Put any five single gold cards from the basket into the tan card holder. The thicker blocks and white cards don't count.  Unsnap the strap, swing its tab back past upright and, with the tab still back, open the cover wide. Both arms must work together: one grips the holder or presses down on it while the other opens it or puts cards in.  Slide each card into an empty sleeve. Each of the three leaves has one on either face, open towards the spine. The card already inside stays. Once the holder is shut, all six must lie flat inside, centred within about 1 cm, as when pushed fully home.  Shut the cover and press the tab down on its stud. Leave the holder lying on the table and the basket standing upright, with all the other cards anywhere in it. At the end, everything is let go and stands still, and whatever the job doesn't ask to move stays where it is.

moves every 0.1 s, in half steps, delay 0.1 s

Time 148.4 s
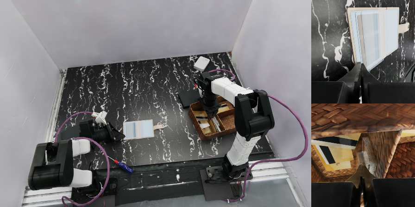C557 R567710369514599505594485532000 L454718346562554556567425498000

R500502496 L493520489491498507500
R501504494 L493518489491498505500
R500502496 L491518489491496505500
R500502496 L491518489491496505500
R500502496 L493518489491498505500
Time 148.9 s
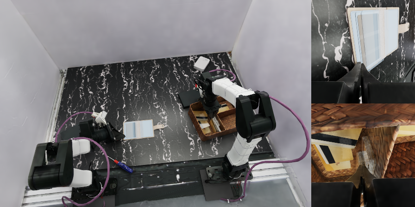C557 R567710369514599506594485532000 L454718346562554556567425498000

R501502494 L493518487489498505500
R494496501 L493518487491498505500
R487490509 L493518489491498505500
R473478511507498509500 L493518489491498505500
R460466514516498520500 L493518489491498505500
R450464515523498527500 L493518489491498505500
R442458514531498534500 L493518487491498505500
R444472516529498531500 L493518489491498505500
R445488520523498527500 L493518489491498505500
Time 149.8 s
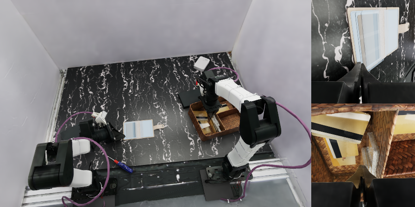C557 R564704368504599515595492531000 L454718346562554556567425498000

R449500525520498522500 L493518489491498505500
R451504525518498520500 L493518489491498505500
R453502525520498518500 L493518487489498505500
R457494527520498518500 L493518489491498505500
R463490528519500514500 L493518489491498505500
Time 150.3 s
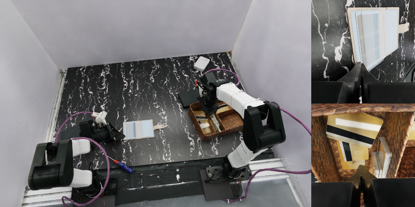C557 R560706368497598519595497531000 L454718346562554556567425498000

R469490527515500512500 L493518489489498505500
R473490523511500509500 L493518489491498505500
R474492519509498509500 L493518489491498505500
R474492517509498509500 L493518489491498505500
R478492518509498507500 L493518487489498505500
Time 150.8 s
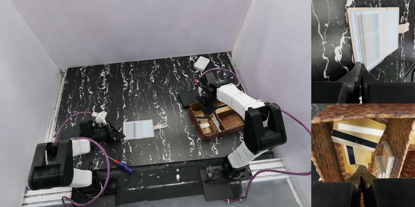C557 R558706369494597523595499531000 L454718346562554556567425498000

R484494514508500505500 L493520487491498505500
R493494511 L493518489491498505500
R497494506 L493518489491498505500
R500496502 L493520489491498505500
R500496502 L493520487489498505500
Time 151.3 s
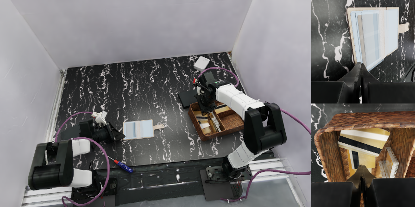C557 R556705371491596526595500531000 L454718346562554556567425498000

L493518489491498505500
L493518489491498505500
L493518489491498505500
R499514510506500501500 L493518489491498505500
R498532518510500503500 L493518489491498505500
R499548526513500506500 L493518489491498505500
R500556522514500504500 L493518489491498505500
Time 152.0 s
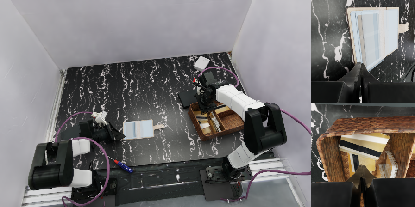C557 R555706373490595529595500531000 L454718346562554556567425498000

R502550520512500503500 L493518489491498505500
R502544520510500503500 L493520489491498507500
R502542516 L493518489491498505500
R505540509 L491520489489496505500
R508542503 L491518489489496505500
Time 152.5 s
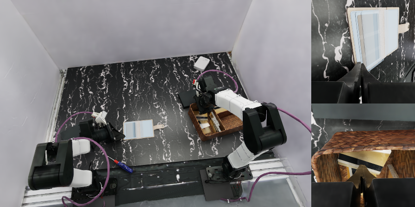C557 R554711376488592537595500531000 L454718346562554556567425498000

R508544497 L493518489491498505500
R509542495 L493518487491498505500
R511544493494500497500 L493518487489498505500
R511544493494500497500 L493518489489498505500
R511544491494500497500 L493520487491498505500
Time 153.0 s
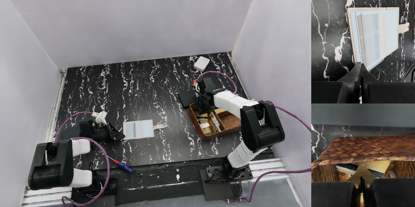C557 R554714377487592538595500531000 L454718346562554556567425498000

R511538491492500497500 L493518487491498505500
R511532491492500497500 L493518489491498505500
R509528491494500497500 L493520487489498505500
R509526491494500497500 L493518487491498505500
R511526491494500497500 L493518489491498505500
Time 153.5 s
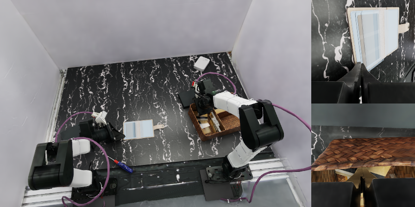C557 R554716378487591538595500531000 L454718346562554556567425498000

R509524491492500497500 L493518487489498505500
R507516493 L493518487489498505500
R505514492 L493520489491498505500
R505514492 L493518489491498505500
R505514492 L493518489491498505500
R505514492 L493518489489498507500
R505514492 L493518489491498505500
R505514492 L493518489491498505500
R505514492 L493518489491498505500
R505514492 L493518489491498505500
R505514492 L493518489489498505500
R505514492 L493518489491498505500
R507514487 L493520489491498505500
R508514481 L493520489489498505500
R511514475 L493518489489498505500
R513514469 L491518489489496505500
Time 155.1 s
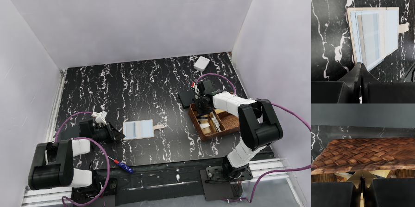C557 R554718377487592538595500532000 L454718346562554556567425498000

R514514465494500497500 L493518489491496505500
R517514460492500497500 L493518489491498505500
R517514454490500497500 L493518489491498505500
R520514450486500496500 L493518489489498505500
R522516444485502494500 L493518489489496505500
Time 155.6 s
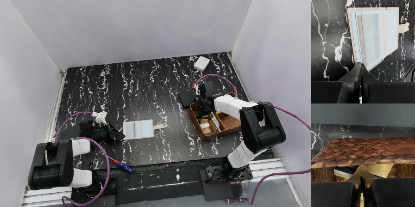C557 R554717377486590542595500532000 L454718346562554556567425498000

R523516440483502494500 L493518489491498505500
R522516442483502494500 L491520489489496505500
R523516440483502494500 L491518489489496505500
R523516440481502494500 L493518489491498505500
R522516442481502494500 L493518487491498505500
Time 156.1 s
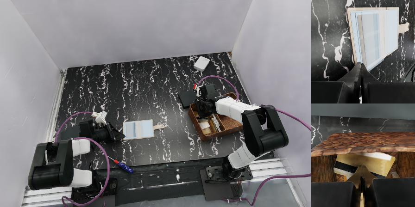C557 R555717375485589543595500532000 L454718346562554556567425498000

R522516446481502494500 L493518487491498505500
R520516448481502494500 L493518489491498505500
R520516450481502494500 L493518487489498505500
R520516450481502494500 L493518487489498505500
R519516452481502494500 L493518487491498505500
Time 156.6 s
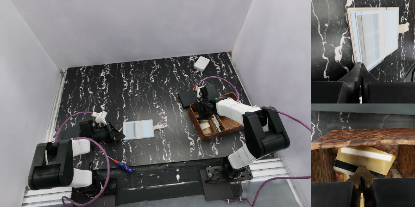C557 R555717374485589543595500532000 L454718346562554556567425498000

R517516454481502494500 L493520487489498505500
R515516459483500494500 L493520487489498505500
R512514465485500494500 L493518487489498505500
R511514469487500494500 L493518489491498505500
R511514471487500494500 L493520487489498505500
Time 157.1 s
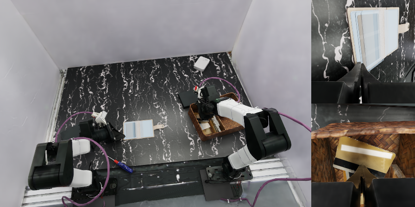C557 R556717372486590542595500532000 L454718346562554556567425498000

R509514475489500495500 L493518487491498505500
R509514477489500495500 L493518487491498505500
R508514479490500497500 L493518489489498505500
R508514479490500497500 L493518487489498505500
R508514479490500497500 L493518487491498505500
R508514479490500497500 L493520487489498505500
R508514479490500495500 L493518489491498505500
R506514479490500495500 L493520487489498505500
R508514481490500495500 L493518489491498505500
R508514481490500495500 L493518489491498505500
R508514481490500495500 L493518489491498505500
R508514481490500495500 L493520487489498505500
R506490481490500495500 L493518489491498507500
R506468483490500495500 L493518489491498505500
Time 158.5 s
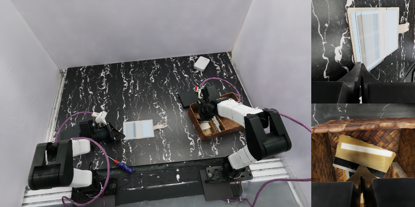C557 R556717371486590540595501532000 L454718346562554556567425498000

R506446485490500495500 L491518489489496505500
R502424502 L493518489489496505500
R493422531512500501500 L493520487491498507500
R483424559525500507500 L493520487489498505500
R481438564529500507500 L491518489489496505500
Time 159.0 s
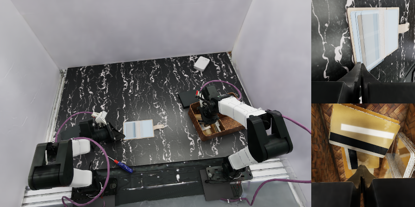C557 R560714360491597523595501531000 L454718346562554556567425498000

R481448564529500507500 L493518489491498505500
R480448570531500507500 L493518487491498505500
R478448574533498510500 L493518487489498505500
R480452572531500509500 L493520487489498505500
R483462559527500507500 L493518487491498505500
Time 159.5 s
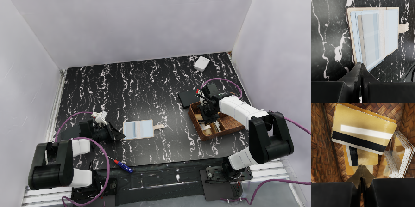C557 R559712362491596526595501531000 L454718346562554556567425498000

R487478541520500504500 L493518487489498505500
R493492523512500503500 L493518489489498505500
R496498514506500501500 L493518489491498505500
R497500508 L493518489491498505500
L493520487489498505500
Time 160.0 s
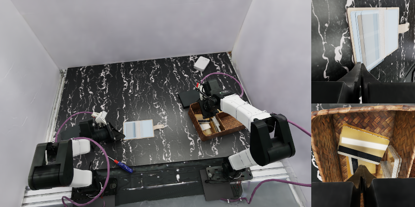C557 R557708368488593536595501532000 L454718346562554556567425498000

L493520487489498505500
L493520487489498505500
R500504498 L493518489491498505500
R500504498 L493518487489498505500
R502502498 L493518489489498505500
R502502498 L493518489491498505500
R502502498 L491518489489496507500
L493518489491498507500
L493520487489498505500
R500490500498484500500 L493518489489498505500
R500478504498468500500 L493518489489496505500
R498466504498454500500 L491518489489496505500
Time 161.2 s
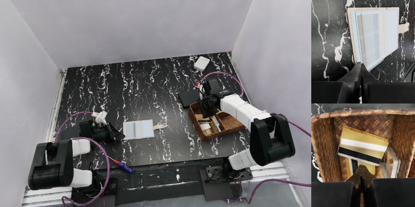C557 R557706370487592537594499535000 L454718346562554556567425498000

R496464500496446500500 L493518489489498505500
R493472491492440501500 L491518489489498505500
R492478485490438501500 L493518487489498505500
R492490481488436501540 L493518487491498505500
R492496477488436501540 L493520487489498505500
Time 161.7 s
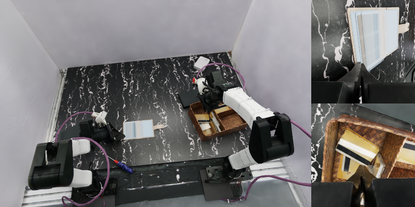C557 R557699373479592534581497558003 L454718346562554556567425498000

R490502477490434503540 L493518487491498505500
R490506477490436503523 L493518487489498505500
R490510477489436505520 L493518487489498505500
R490510479491436505511 L493520487489498505500
R490514479491436505500 L493518487491498505500
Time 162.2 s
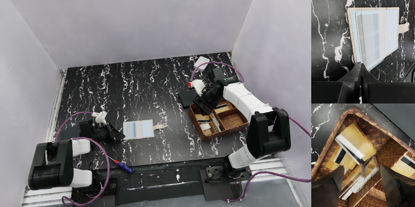C557 R557699373470593522554498584060 L454718346562554556567425498000

R490516479491436507500 L493518487489498505500
R488516479491436507500 L493520487489498505500
R488518479491436507500 L493518487489498505500
R488516477491436507500 L493518487489498505500
R489516475491436507500 L493518487489498505500
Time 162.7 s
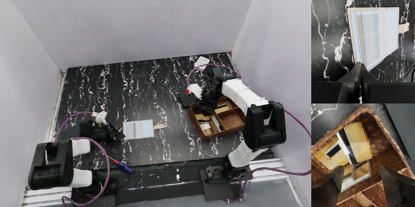C557 R557701373466594510525498597060 L454718346562554556567425498000

R489524475491452509500 L493520487489498505500
R489534473489468509500 L493518487491498505500
R489544473489484509500 L493518487491498505500
R491552471489492509500 L493520487489498505500
R491556471489494509500 L493518487489498505500
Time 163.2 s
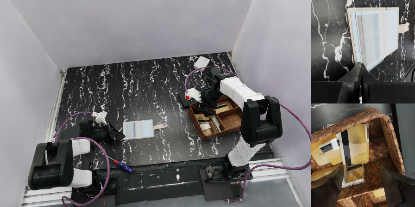C557 R557706373465594502502498600060 L454718346562554556567425498000

R489544473489496509500 L493518487489498505500
R488538479491496511500 L493520487489498505500
R488534477491498511500 L493518487491498505500
R489536473489498509500 L493520487489498505500
R489538471489498509500 L493518487491498505500
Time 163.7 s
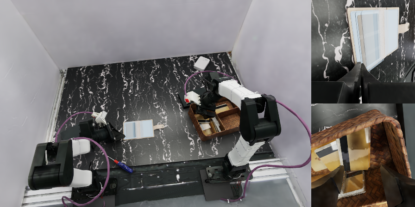C557 R557711373465594502501498600060 L454718346562554556567425498000

R489538473489498509500 L493518487491498505500
R489538471489498509500 L493518487489498505500
R489532471489498509500 L493520487489498505500
R489526471489498509500 L493518487491498505500
R489520471489498509500 L493518487489498505500
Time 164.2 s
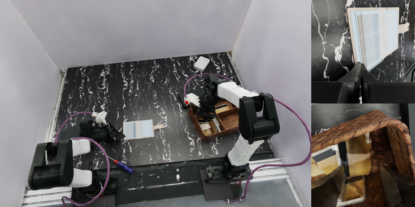C557 R557714374465594502501498600060 L454718346562554556567425498000

R491518469489498509500 L493518487491498505500
R492518467487498509500 L493518487489498505500
R492518467487498509500 L493518487489498505500
R491516471487498507500 L493518487489498505500
R494510479491500505500 L493518487491498505500
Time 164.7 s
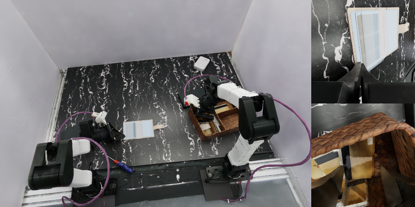C557 R556716371463593500501501600060 L454718346562554556567425498000

R497504488494500503500 L493518487489498505500
R499500490 L493518487489498505500
R500498496 L493520487489498505500
R502498496 L493518487491498505500
L493518487491498505500
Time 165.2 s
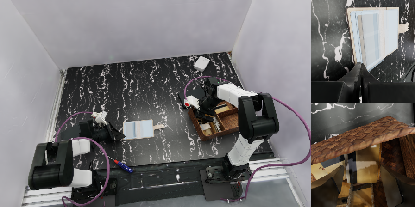C557 R556716370461592497501503600060 L454718346562554556567425498000

L493518487489498505500
L493520487489498505500
L493518487489498505500
L493518487489498505500
R500498504 L493518489491498505500
R500498504 L493518489491498505500
R500498504 L493518487489498505500
R500502504 L493518487489498505500
R500506504 L493520487489498505500
R500512504 L493518489491498505500
R500516504 L493518489491498505500
R500518504 L493518489491498507500
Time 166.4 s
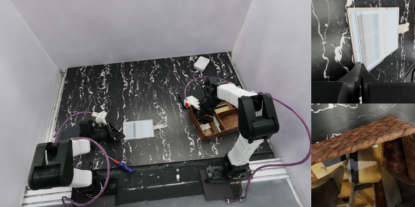C557 R556717369461592496501504600060 L454718346562554556567425498000

R500520504 L493518487489498505500
R500518504 L491518489489496505500
R502516502 L493518489489496505500
R502512502 L493518487489498505500
R502512502 L493518487491498505500
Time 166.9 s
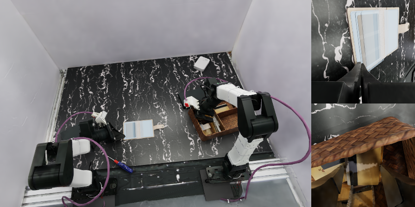C557 R556718370461592497500504600060 L454718346562554556567425498000

R502512502 L493520487489498505500
R502512502 L493518489489498505500
R502510500 L493518487489498505500
R502508500 L493518489491498505500
R502506498 L491518489489496505500
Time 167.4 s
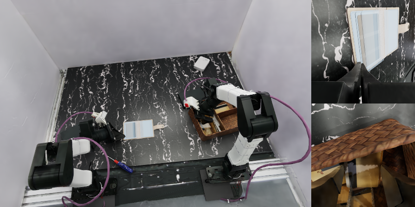C557 R556719370461592497500503600060 L454718346562554556567425498000

R502504498 L493518487489498505500
R502504498 L493518487491498505500
R502504498 L493518487489498505500
R502504498 L493518487489498505500
R502504498 L493518487491498505500
R502504498 L493518487489498505500
R502504498 L493518487489498505500
R502504498 L493520487489498505500
R502504498 L493518487489498505500
R502504498500502498488 L493518487489498505500
R502504498500502498488 L493518487489498505500
R502504498500500498491 L493520487489498505500
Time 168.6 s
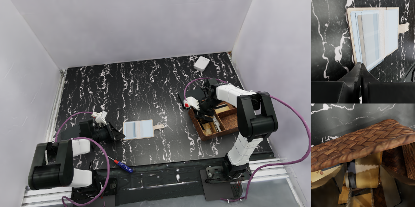C557 R556719370460592498500503600054 L454718346562554556567425498000

R502504496500500498495 L493518489491498505500
R502504496500500498495 L493518489491498505500
R502504496500500498495 L493518487489498505500
R502504496500500498505 L493518487489498505500
R504504496 L493518487489498505500
R504504496 L493518487491498505500
R502504496 L493518489489498505500
R502504496 L493518487491498507500
R502504496 L493518487491498505500
R502504496 L491518487489496505500
R502504496 L491520487489496505500
R504504496 L493520487489498505500
R504504496 L493520487489498505500
R502504498 L493518487491498505500
R502504496 L493518487489498505500
R502504496 L493518487489498505500
R504496496 L493520487489498505500
R504488498 L493518487489498505500
R506480499 L493518487489498505500
R506472499 L493520487489498505500
R508462499 L493518489491498505500
R510450501 L493518487489498505500
R510438503 L493518487489498505500
R509426507 L493520487489498505500
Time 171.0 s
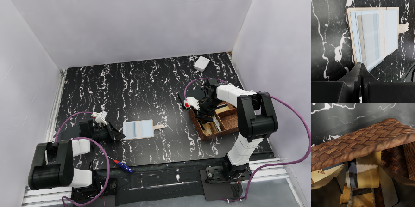C557 R556718370461592496501505600054 L454718346562554556567425498000

R507432509 L493520487489498505500
R507442509506498501500 L493518487489498505500
R505452509506498499500 L493518487489498505500
R505458509506498499500 L493518487489498505500
R503458508506498499500 L493518487489498505500
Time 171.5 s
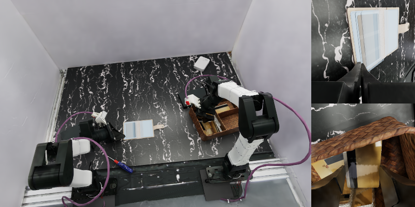C557 R557714370461592495501506600054 L454718346562554556567425498000

R503460510508498501500 L493518487489498505500
R503464510508498501500 L493518487489498505500
R501474508506498501500 L493520487489498505500
R500488502 L493518487491498505500
L493518489491498505500
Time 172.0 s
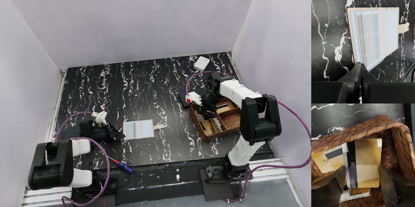C557 R557709371461592498501502600054 L454718346562554556567425498000

R500504500 L493518487489498505500
R500504500 L493518487489498505500
R500504500 L493518487491498505500
R500504500 L493520487489498505500
R500504500 L493518487489498505500
R500504500 L493518487489498505500
R500504500 L493520487489498505500
R500504500 L493520487489498505500
R500504500 L493518487489498505500
R500482500 L493518487491498505500
R502462500 L493518487489498505500
R502442500 L493518487489498505500
R502430500 L493518489489498505500
R497434492500506500500 L491518489489496505500
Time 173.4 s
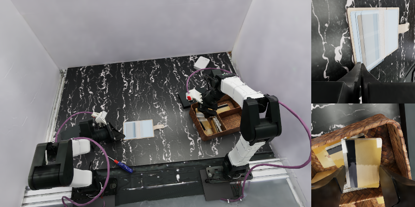C557 R557704372461592498500503600054 L454718346562554556567425498000

R491438487500510500500 L491518489489496505500
R476454481500526500500 L493518487491498505500
R462464480500540500500 L493520487489498505500
R448474480500550502500 L493518487489498505500
R439484483502556502500 L493518487489498505500
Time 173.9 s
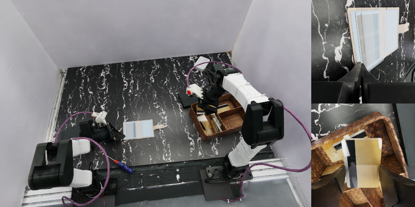C557 R555695370463593502513503599054 L454718346562554556567425498000

R441494485502560502500 L493520487489498505500
R443500490502564502500 L493520487489498505500
R442498494504564502500 L493518487491498505500
R442496496504566502500 L493518487489498505500
R442494496506566503500 L493520487489498505500
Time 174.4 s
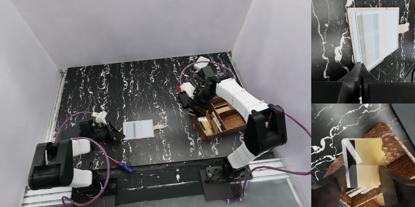C557 R545695367468594511543504590054 L454718346562554556567425498000

R442496496506566505500 L493518487489498505500
R444500496508568505500 L493518487491498505500
R446504496508568505500 L493518487489498505500
R446510496510568505500 L493520487489498505500
R448516498510566505500 L493518487489498505500
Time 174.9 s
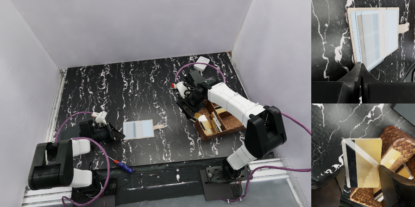C557 R537695365476595520568502573054 L454718346562554556567425498000

R448524498510566505500 L493518487491498505500
R450532498510566505500 L493518487491498505500
R448540498508568503500 L493518487489498505500
R450546498508568503500 L493518487489498505500
R452550501508564503500 L493518487491498505500
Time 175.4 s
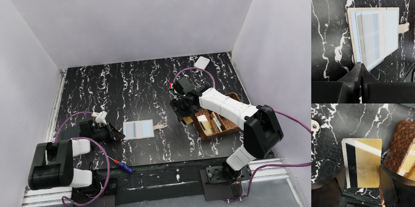C557 R528700362487595529590499544054 L454718346562554556567425498000

R456550501510562505500 L493518487489498505500
R467558504510546505500 L493518487489498505500
R479564506510532505500 L493518487489498505500
R487550509510520505500 L493520487489498505500
R487546511510512505500 L493518487489498505500
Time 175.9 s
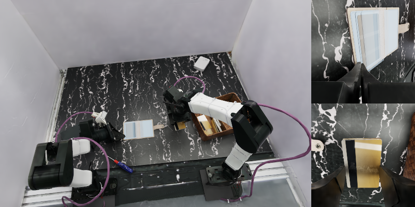C557 R524710360495595531598498522054 L454718346562554556567425498000

R483540512511508505500 L493518487491498505500
R485542510510504505500 L493518487489498505500
R487538507508504503500 L493520487489498505500
R487532507508504503500 L493520487489498505500
R487528509510504503500 L493518489491498505500
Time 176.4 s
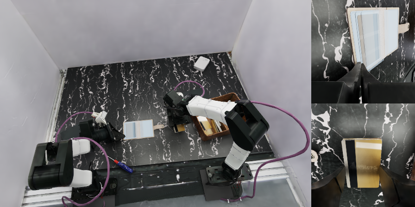C557 R524715361495595532598498520054 L454718346562554556567425498000

R489528505510502503500 L493518489491498507500
R492530503508502503500 L493518489491498505500
R490528503508502503500 L491518489489496505500
R487526505508502503500 L491518489489496505500
R490520503508502503500 L493518487489498505500
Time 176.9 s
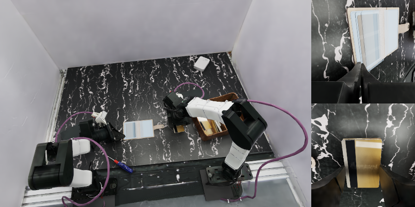C557 R524718361495594532598499519054 L454718346562554556567425498000

R490516503506502503500 L493518487491498505500
R492512501506502503500 L493518487489498505500
R490510501506502503500 L493518487489498505500
R490510501506502503500 L493520487489498507500
R492510501506502501500 L493518487489498505500
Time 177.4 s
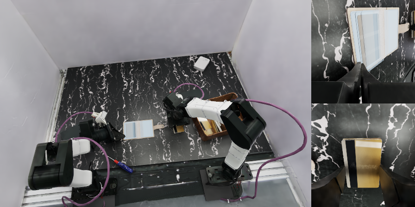C557 R523719361495594533598499519054 L454718346562554556567425498000

R494510501506502501500 L493518487489498505500
R496508502 L491518489491498505500
R500506500 L493518487489498505500
R502504498 L493518487489498505500
R502504498 L493518487489498505500
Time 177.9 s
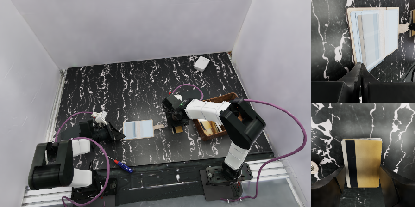C557 R522720362494593536598499519054 L454718346562554556567425498000

R502504498 L493518487491498505500
R502504498 L493518487491498505500
R502502498 L493520487489498505500
R502502498 L493518487489498505500
R502502498 L493520487489498505500
R502502498 L493518487491498505500
R502502498 L493518487489498505500
R502506498 L493518487489498505500
R502508498 L493520487489498507500
R502508498 L493518487491498505500
R502508498 L493518487489498505500
R502508498 L491518489489498505500
R502508498 L493518487489498505500
R502508498 L493518487491498505500
R502508498 L493518487489498505500
R502508498 L493518487489498507500
R502508498 L493520487489498505500
R502508498 L493518487489498505500
R502508498 L493518487489498505500
R502508498 L493518487491498505500
R502508498 L493520487489498505500
R502508498 L493518487491498505500
R502508498498500500514 L493518487489498505500
R502508498498500500505 L493518487489498505500
R502508498 L493520487489498505500
